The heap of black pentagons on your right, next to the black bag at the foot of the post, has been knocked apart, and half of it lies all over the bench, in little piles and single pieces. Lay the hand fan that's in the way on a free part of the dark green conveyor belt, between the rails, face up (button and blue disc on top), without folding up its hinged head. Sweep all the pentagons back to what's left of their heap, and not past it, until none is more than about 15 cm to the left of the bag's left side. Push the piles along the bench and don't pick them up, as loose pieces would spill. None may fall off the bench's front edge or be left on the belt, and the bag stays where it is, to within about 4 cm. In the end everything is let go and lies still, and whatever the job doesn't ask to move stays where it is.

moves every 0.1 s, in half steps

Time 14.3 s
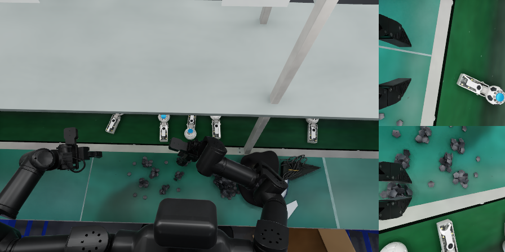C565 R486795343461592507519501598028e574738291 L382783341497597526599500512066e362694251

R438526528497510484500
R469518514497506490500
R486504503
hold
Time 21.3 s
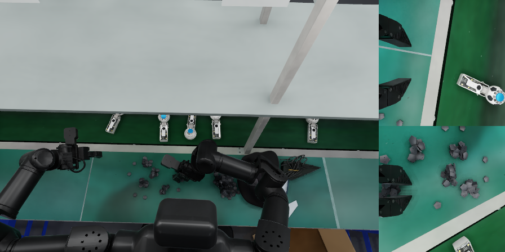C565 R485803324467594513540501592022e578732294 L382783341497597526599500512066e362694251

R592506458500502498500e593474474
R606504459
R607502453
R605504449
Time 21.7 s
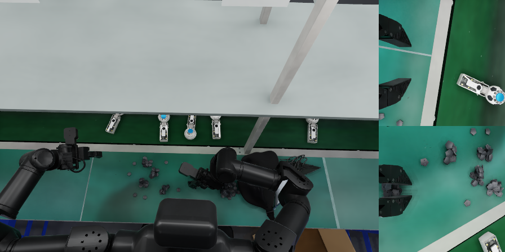C565 R505803316468594514540500592022e597727286 L382783341497597526599500512066e362694251

R597504454
R589504456
R570502463
R558504468
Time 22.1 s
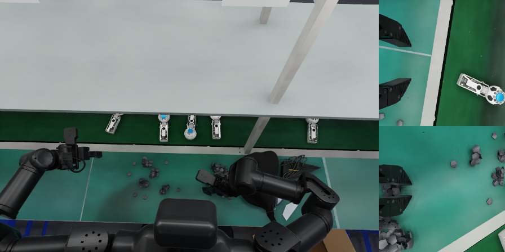C565 R521803309468594514540500591022e612720275 L382783341497597526599500512066e362694251

R535504478
R523504485498500502500
R493480490501492508517
R478460495501484510517
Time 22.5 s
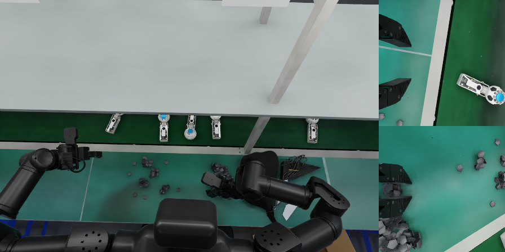C565 R524801306465593512537502593029e615717271 L382783341497597526599500512066e362694251

R438452502503480512514
R412456510505482512506
R382474500503478512500
R374490500505480512500
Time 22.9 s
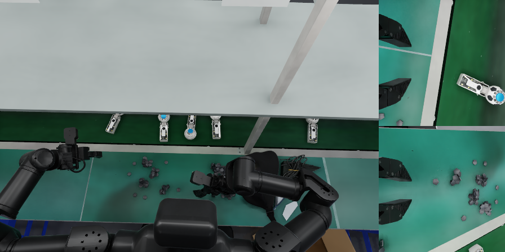C565 R505794307456589509523502597038e608720280 L382783341497597526599500512066e362694251

R375506496503480512500e423554547
R387516493503478512500e428548535
R417528491501480512500
R443536490499480512500
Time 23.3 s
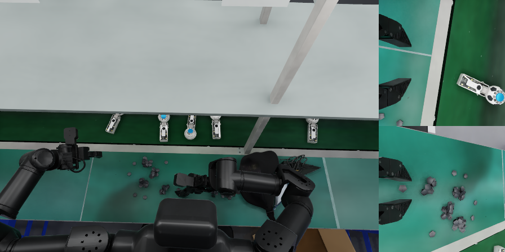C565 R485797307447584504509500600038e597727286 L382783341497597526599500512066e362694251

R478528493498488506500
R494512496
hold
hold
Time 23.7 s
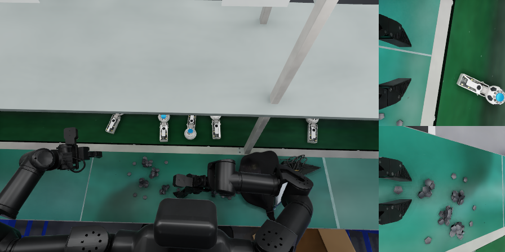C565 R484799306445584502505501600038e597728286 L382783341497597526599500512066e362694251

hold
R502514498500500500495
R504526498500500500495
R506528494
R506524494
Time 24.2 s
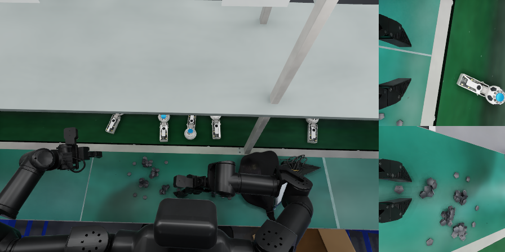C565 R484802306445584503505500600034e597728286 L382783341497597526599500512066e362694251

R504514496498500498476
R504508496500500498476
R514500497500498500481
R526494498500496498493
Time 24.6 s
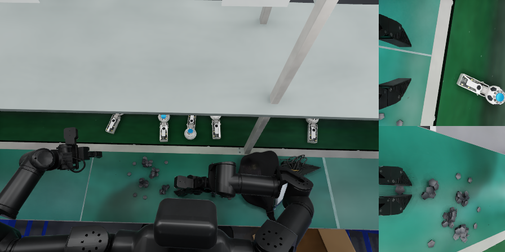C565 R485803306445584502504501600018e599727285 L382783341497597526599500512066e362694251

R553496507500494498493
R569498510500492498493
R603504513500490494490
R617500517500488494490
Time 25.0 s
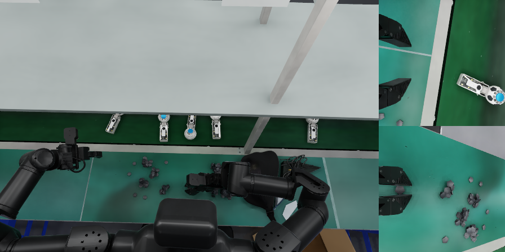C565 R500803307447585497496501600018e609719280 L382783341497597526599500512066e362694251

R626502520502488494490e570450435
R623502518502488496490e560458432
R599506512500492496490
R579508511500496496490
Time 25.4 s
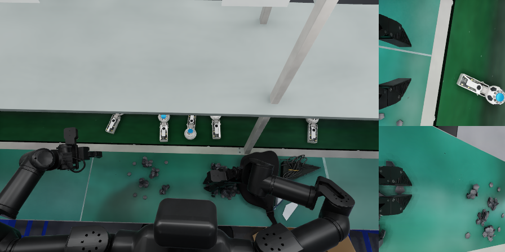C565 R521803310449586493488501599018e619711269 L382783341497597526599500512066e362694251

R542502505500496498514
R524502504500500498514
R496478500500504498518
R482458499500510496512
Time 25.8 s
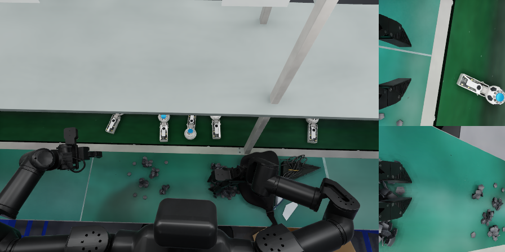C565 R525801311451587494490502599032e620709268 L382783341497597526599500512066e362694251

R442444500502510498507
R414444497502508498500
R381464494502506498484
R367484494502508498484
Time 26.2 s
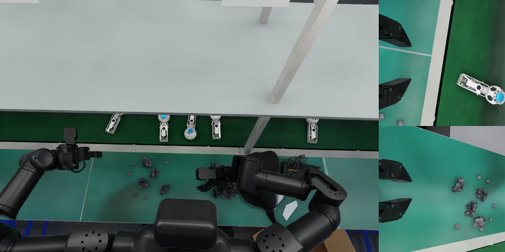C565 R511793311453588498498501600034e614712278 L382783341497597526599500512066e362694251

R359494487500506498487e377596578
R363498487500508498495e362602561
R357498483498510500500
R361498485498508498500
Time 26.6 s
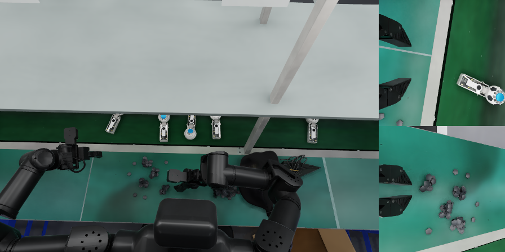C565 R482793310457590503505499600022e584731292 L382783341497597526599500512066e362694251

R369502484496508498500
R379508484496510500500
R411520486496512498500e404522498
R439528488496510496500
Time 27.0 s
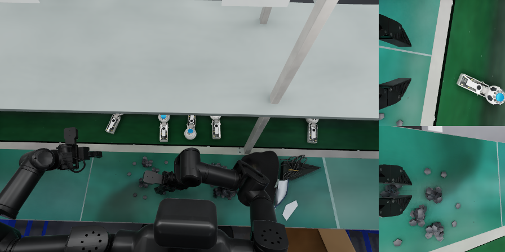C565 R462794308458590505512500599022e560740293 L382783341497597526599500512066e362694251

R472522494498506498500
R490510493
R500504498
hold
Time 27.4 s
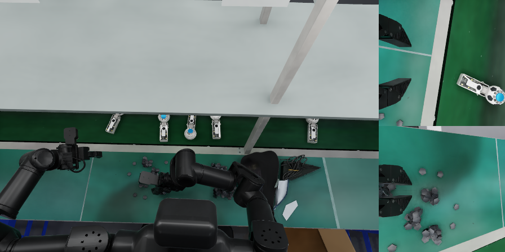C565 R458797308458591505514501599022e556741292 L382783341497597526599500512066e362694251

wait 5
R500520500
R500538500
R508536497
R512522499500498496500e515476521
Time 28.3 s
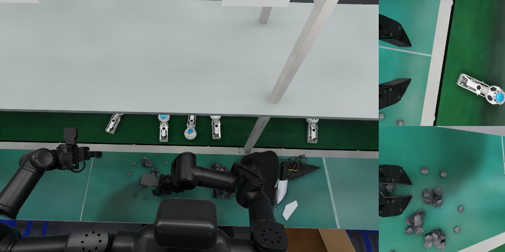C565 R458803307458591505514501599022e558741292 L382783341497597526599500512066e362694251

R520508501500500494500e514470525
R533502508501500490500
R550500499499502492500
R566500494500504494500
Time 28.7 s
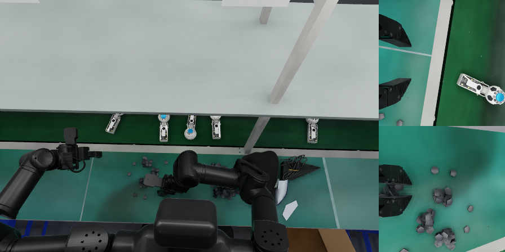C565 R466803307463593505515500599022e563737294 L382783341497597526599500512066e362694251

R585502489500504496500e576482499
R593500482498504496500e590472500
R604500489502504494500
R599498488
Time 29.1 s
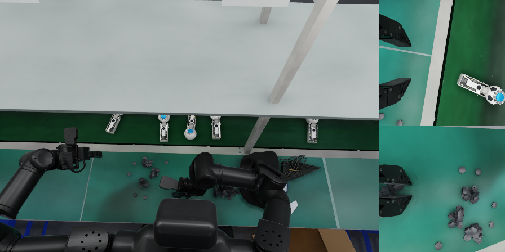C565 R483804304466594506518500598022e577735293 L382783341497597526599500512066e362694251

R599498482e605458475
R601498482e606448471
R603498485
R601498484
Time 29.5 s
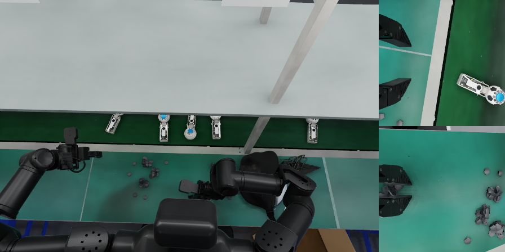C565 R505804300466594506518500598022e600725285 L382783341497597526599500512066e362694251

R593498482
R585498483
R565498488
R554498491
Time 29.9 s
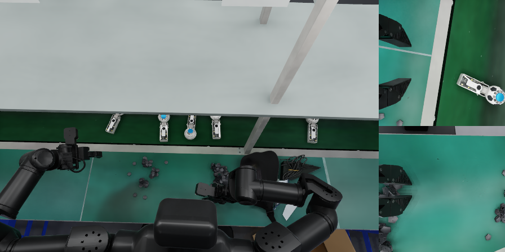C565 R520804297466594506518500598022e614717275 L382783341497597526599500512066e362694251

R532498494
R520498495500500502500
R494474500500496506516
R480450505500494506516
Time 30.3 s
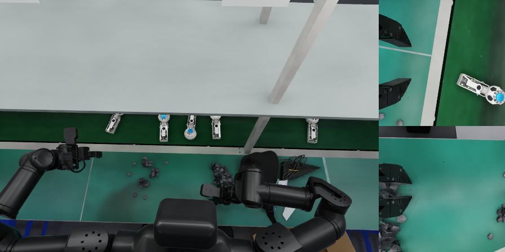C565 R523801296464593505517501599028e616714272 L382783341497597526599500512066e362694251

R443442524503492508513
R414446538503492510505
R385466549503492510487
R371484556503492508486
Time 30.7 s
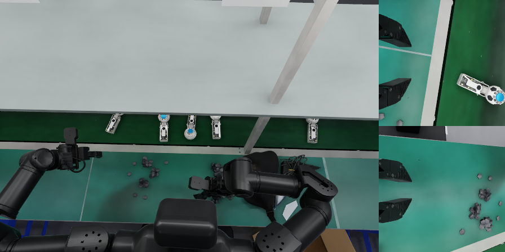C565 R505793303459591504512501599031e606717284 L382783341497597526599500512066e362694251

R363494551501490508489
R365494551503490508500e390536567
R369496550503492508500e391526555
R367496547501492510500
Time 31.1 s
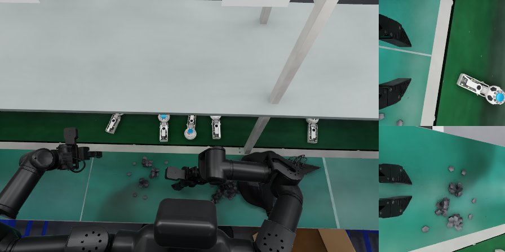C565 R479793313454589502506501600024e584723297 L382783341497597526599500512066e362694251

R367496549499492508500
R367496551501492508500
R377500546503492508500
R388506539500492506500
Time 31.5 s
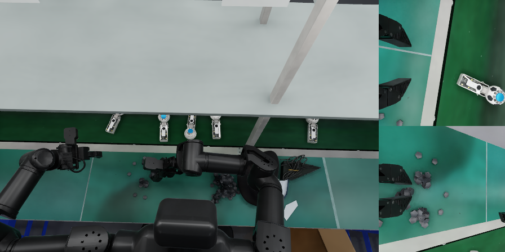C565 R453793323448586499501501600024e565723304 L382783341497597526599500512066e362694251

R418516531500492506500
R439524524503492508500
R475520512
R492508501
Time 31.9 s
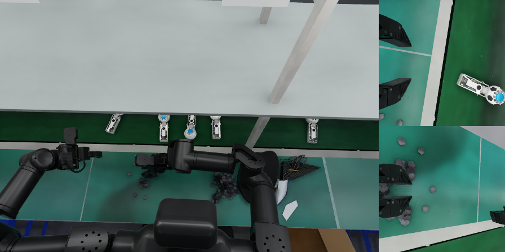C565 R444797327445584498497500600024e556723305 L382783341497597526599500512066e362694251

R496500496
R496498496
R498498496
R498498496
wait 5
R500520500
R500538500
R506540500498502496500
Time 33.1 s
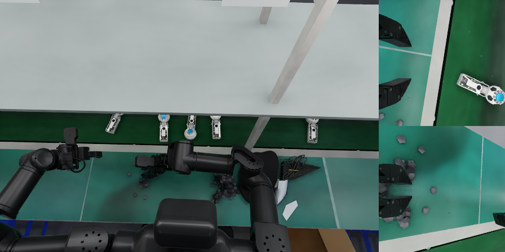C565 R443800327445584498496500600024e556724304 L382783341497597526599500512066e362694251

R510528499
R520512503500500494500
R534508502501500488500
R559504508503498482500
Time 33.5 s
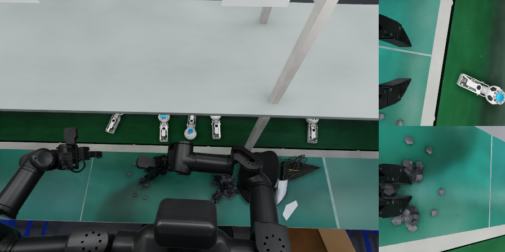C565 R448803326451587497496501600024e556723305 L382783341497597526599500512066e362694251

R573500509503498480500
R597502514503496480500
R609502513503494482500
R619502518503496486500e578480497
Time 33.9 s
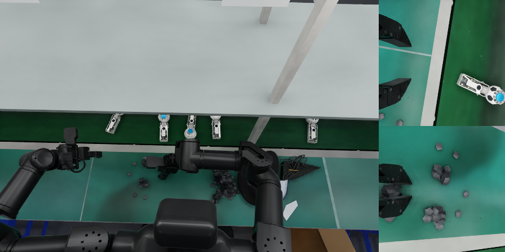C565 R466803327462592496492501600024e565717306 L382783341497597526599500512066e362694251

R619502518503498490500e587486488
R617502515
R617502513
R619502516
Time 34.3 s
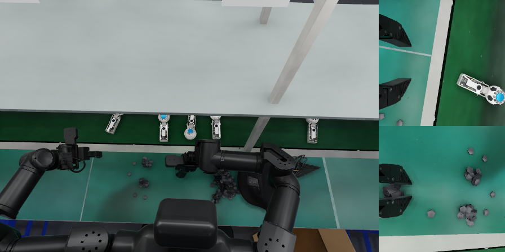C565 R488803328465593496491501600024e583714302 L382783341497597526599500512066e362694251

R619502516502504496500
R619500516500506496500
R619500514500506498500
R611502513502508500500e579488443
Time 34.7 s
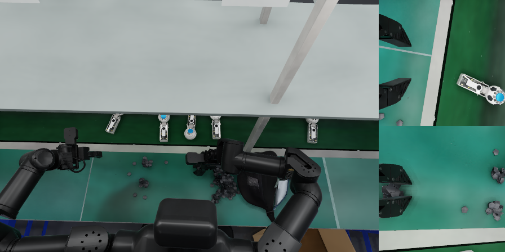C565 R511803331466594497494501600024e600708294 L382783341497597526599500512066e362694251

R601502508502508500500e568494442
R574502501500506502500
R562502504500506502500
R542502501
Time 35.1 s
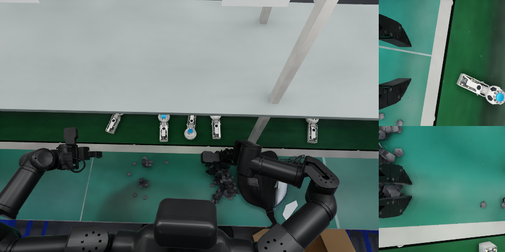C565 R525803332464593499498500600024e610707285 L382783341497597526599500512066e362694251

R528502500
R500478500500504506514
R484454499501508510514
R448444499503508512511
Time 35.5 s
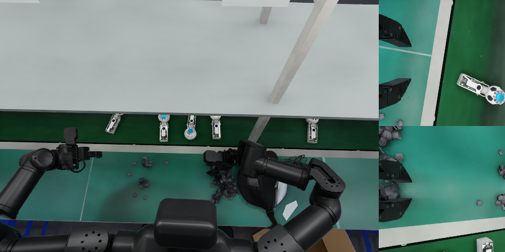C565 R523798331460592500502501600035e611706284 L382783341497597526599500512066e362694251

R418446497503508512505
R383466487503506512487
R368486480503506512486e438560540
R362498473501504512489e426576537
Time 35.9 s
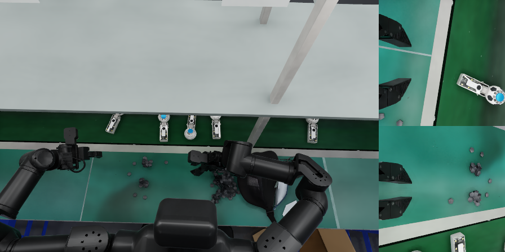C565 R501792329454588504507499600026e602712290 L382783341497597526599500512066e362694251

R360500471499506514495
R362500477501508514500
R364500477501508512500
R362500475499506512500
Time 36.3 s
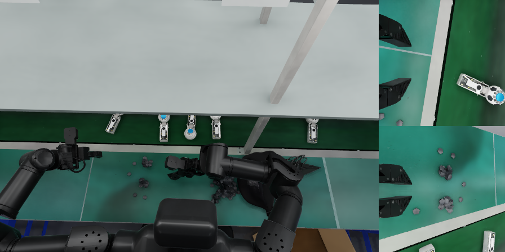C565 R473792324446584508512499599023e584726296 L382783341497597526599500512066e362694251

R362500475499506512500
R364502477499508512500e391564493
R364502475499508512500e389558483
R374506476499508512500
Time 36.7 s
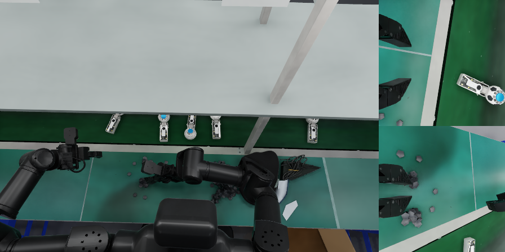C565 R446792320440579511517500598023e563736295 L382783341497597526599500512066e362694251

R384510479501508512500
R415522485501508512500
R441532484499506512500
R478528495500506504500
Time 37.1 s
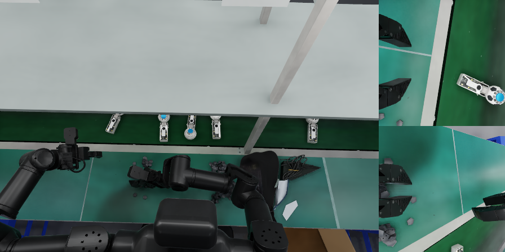C565 R430795317434574514522501598023e552742291 L382783341497597526599500512066e362694251

R494514496
hold
R502502504
R502504504
R502502504
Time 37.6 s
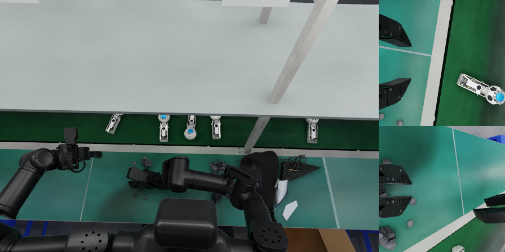C565 R430796317434574515523500597023e552742290 L382783341497597526599500512066e362694251

hold
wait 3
R500520500
R500540500
R506540496
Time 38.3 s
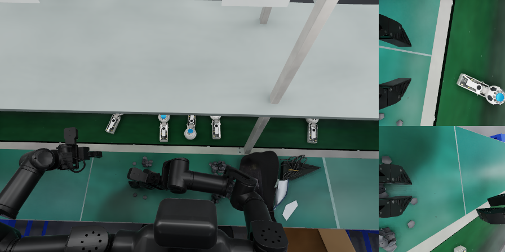C565 R429800317434574516523500597023e552743290 L382783341497597526599500512066e362694251

R512528495498498496500
R524512496497500492500
R534506496497500488500
R556500492497500480500
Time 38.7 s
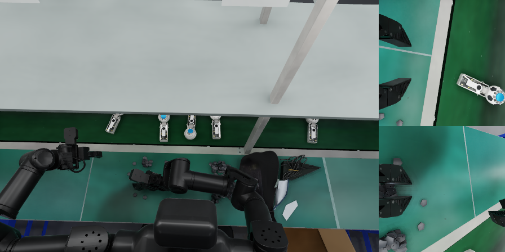C565 R435803315439578513523501597023e553743290 L382783341497597526599500512066e362694251

R573500489494500474500
R593500484494502472500
R605500481494504472500
R609500475492502474500e535492508
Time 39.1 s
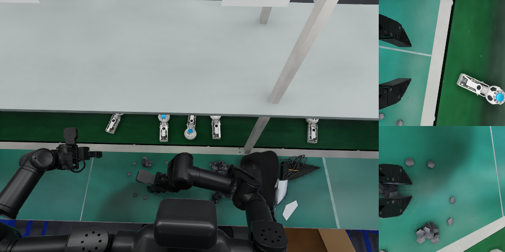C565 R454803310457590510524501597023e556743290 L382783341497597526599500512066e362694251

R607500475493502478500e541490507
R613500487499502484500
R613500479499502492500
R612502471
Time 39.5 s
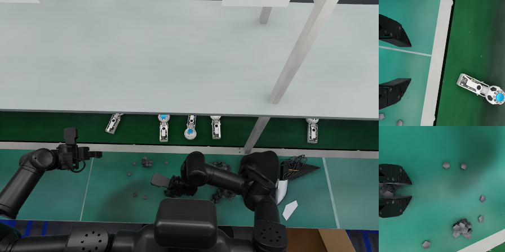C565 R476803306465593509525500597023e569742288 L382783341497597526599500512066e362694251

R612502471498502496500e613474485
R614502469e619456486
R619500478
R619500474
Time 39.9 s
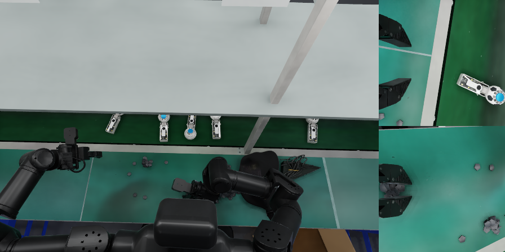C565 R498804300466594508526501597023e592735283 L382783341497597526599500512066e362694251

R614500471
R604500469e609428447
R596500472e595422446
R579498481502498500500
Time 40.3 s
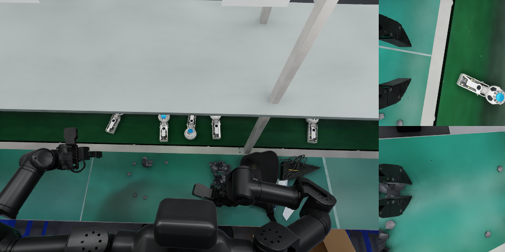C565 R518804295466594508526501597023e611723272 L382783341497597526599500512066e362694251

R563498484
R541500487
R526500492500500502500
R498474504500498506516
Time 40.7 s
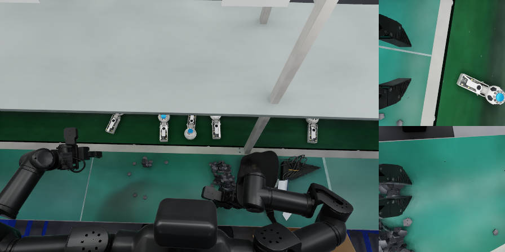C565 R525803293465593508525501597025e618717266 L382783341497597526599500512066e362694251

R483452511501496508516
R445448544505494510512
R422458567505496510505
R397472589505496512500
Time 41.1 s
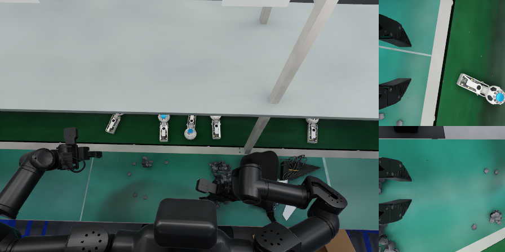C565 R513795302459591508522502598038e613719274 L382783341497597526599500512066e362694251

R392486599505496512500
R388494597503496512500
R390496595503496510500
R388496595503494510500
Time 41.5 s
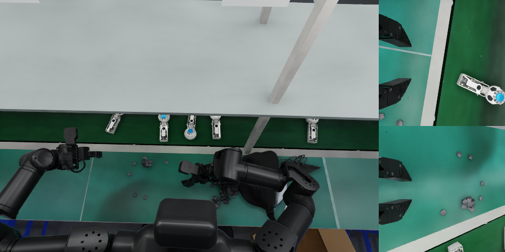C565 R491794321452587508519501598038e596725289 L382783341497597526599500512066e362694251

R388496595503494510500
R397502589503496510500e413514544
R407508580503496510500e420514533
R429524555501496512500
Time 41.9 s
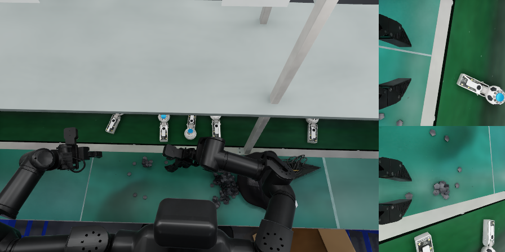C565 R471795338445583508515501599038e580727297 L382783341497597526599500512066e362694251

R454536537501496510500
R483526517
R494512500
hold
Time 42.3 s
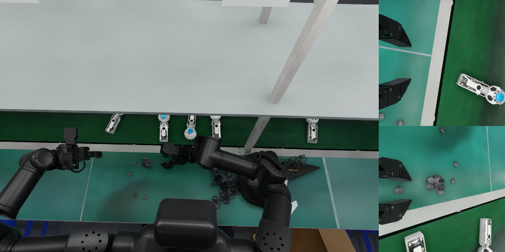C565 R467799342442581508514501599038e577728298 L382783341497597526599500512066e362694251

hold
hold
R502512498500500500495
R502524500500500500495
R504528498
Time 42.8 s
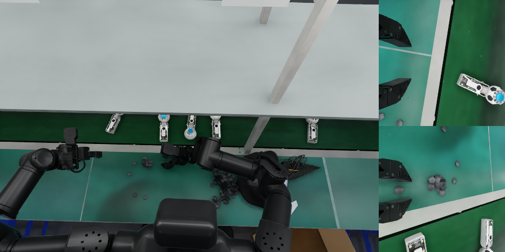C565 R468802342442581508514501599035e577729297 L382783341497597526599500512066e362694251

R502522498
R500510498500500500476
R500504498500500500476
R514500497500500498481
